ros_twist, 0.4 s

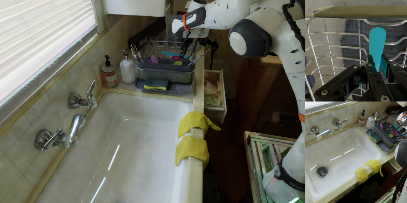R 470 -639 282, 19 -27 -94, -3 96 -28, 18. Camera 391 433 828, 18 -73 -66, -97 -24 0

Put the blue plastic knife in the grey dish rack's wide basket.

twist: {linear: {x: 0.001, y: -0.001, z: -0.001}, angular: {x: 0.01, y: 0.01, z: -0.01}}
gripper: {position: 0.040}
